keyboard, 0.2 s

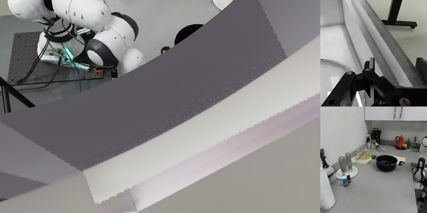R -329 1334 477, -86 51 0, -6 -10 99, 64. Camera 1100, 0 92 38, 100 0 0

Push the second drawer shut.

> d3 r2 s23 k3 q1
